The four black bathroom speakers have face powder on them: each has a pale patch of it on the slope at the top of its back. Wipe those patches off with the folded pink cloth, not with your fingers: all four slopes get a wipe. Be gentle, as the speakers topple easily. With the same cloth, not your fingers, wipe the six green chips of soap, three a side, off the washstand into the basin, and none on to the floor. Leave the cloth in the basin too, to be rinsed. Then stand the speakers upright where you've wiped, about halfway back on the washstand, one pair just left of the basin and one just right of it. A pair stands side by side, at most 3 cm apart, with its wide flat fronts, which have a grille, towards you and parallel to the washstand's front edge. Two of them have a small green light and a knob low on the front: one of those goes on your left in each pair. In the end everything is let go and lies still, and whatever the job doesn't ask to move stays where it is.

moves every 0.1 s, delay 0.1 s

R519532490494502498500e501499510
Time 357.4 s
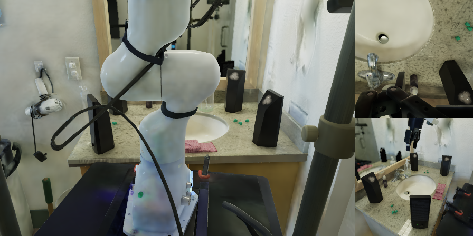C524 R470546513493598518401496484088e492457385

R557597459480506495500e503499531
R555593461481506495500e503499530
R576629430472507493500e506500547
R552589449481504495500e504500536
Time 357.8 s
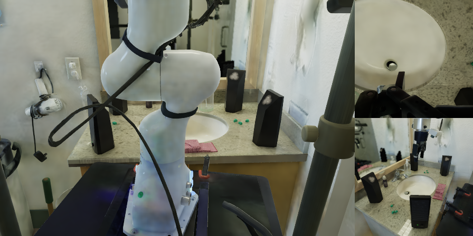C524 R482567502497600502401497490088e493457390

R546580444482503496500e505502533
R527546467490501497500e503501520
R516523483495499498500
R508507497
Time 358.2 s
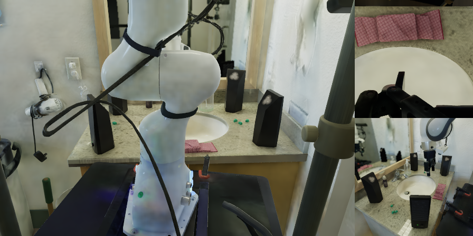C524 R494590486500598482400499496088e494457399

R506500502
R506499503
R506499503
R505499503
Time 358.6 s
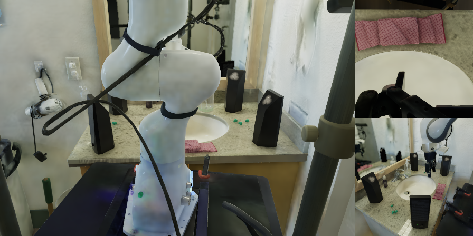C524 R495591485500598482400499495088e494457400

R504499502
R502499501
hold
hold
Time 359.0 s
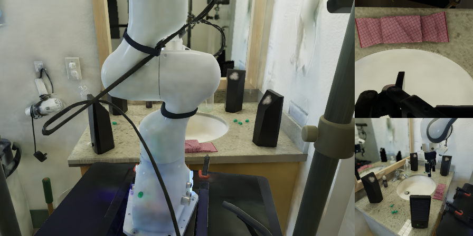C524 R496591486501598482400500494088e494457400

hold
R503504497501493501500
R505509495502485501500
R507514491502478502500
R508517488502475502500
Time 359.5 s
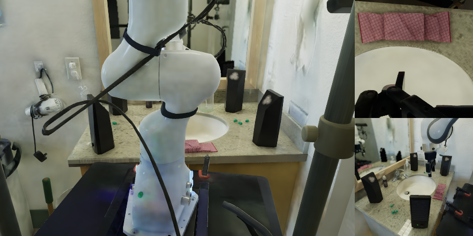C524 R497592486502599484401499485088e494457400

R508518487502474503500
R507518488502474503500
R507518488502473503500
R506517488502473502500
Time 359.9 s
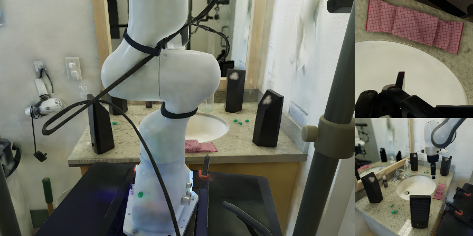C524 R500597483503599486409498459088e495457400

R506518488502473502500
R506518489502473503500
R506518489502473503500
R506519489502473503500
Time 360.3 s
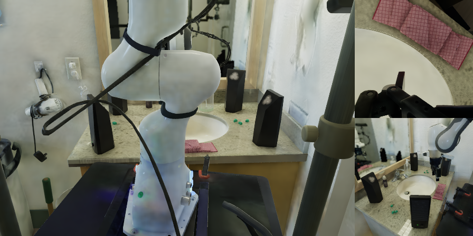C524 R503602480504599490424497435088e495457400

R506520489501473502500
R505520489501473502500
R505521490501474503500
R505521490502474503500
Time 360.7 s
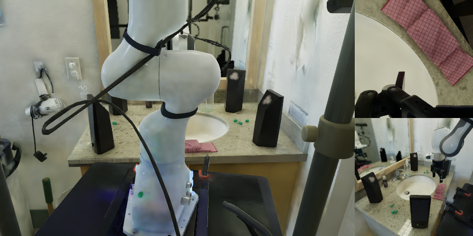C524 R505606477505600493445497417088e496457401

R506521490502473503500
R506521490502473503500
R506521490501473502500
R506521491501473502500
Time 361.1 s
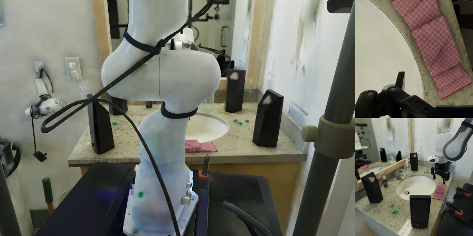C524 R508611475503600497470498405088e497458403

R506521491501474502500
R506521491501474503500
R505522491501477503500
R503524492501481503500
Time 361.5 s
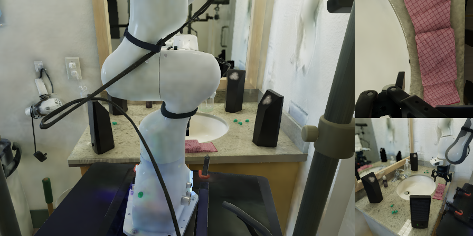C524 R510616472502600499498499400088e498458408

R501525495501487502500
R500525496500492501500
R500523497500496500500
R499517499
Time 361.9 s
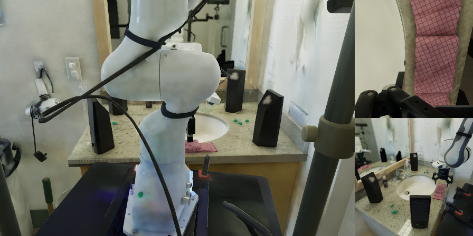C524 R512621471500600501513501401088e498460414

R498515500
R498513501
R499514502
R500515502
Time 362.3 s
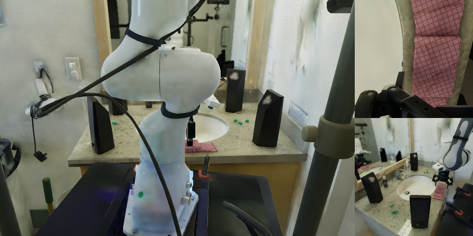C524 R511624470500600501515501401088e498461419

R501515502
R501513502
R501510503
R501508503
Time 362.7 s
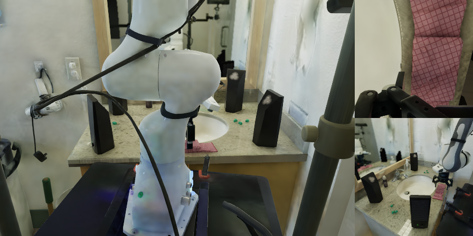C524 R511627470500600501515501401088e498463422

R501506504
R500505503
R500505503
R500505503
